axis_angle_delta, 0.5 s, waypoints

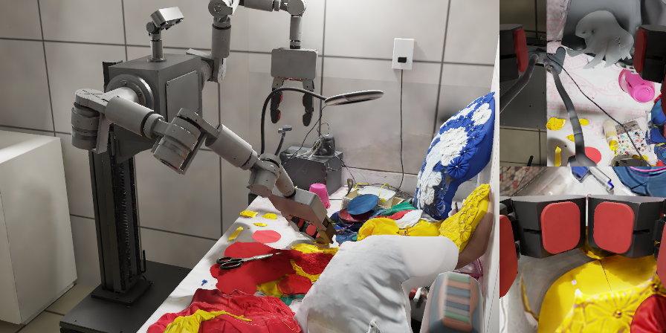R 583 0 11, 22 58 -78, 94 -35 0, 1. L 354 436 289, -1 -3 -100, 100 3 -1, 106. Camera 939 -1679 890, -32 88 -34, 94 34 0

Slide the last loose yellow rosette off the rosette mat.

right position: -0.5 0.2 -0.1; gripper: 0.0
left rotation: -0.45 -0.22 0.87 0.1
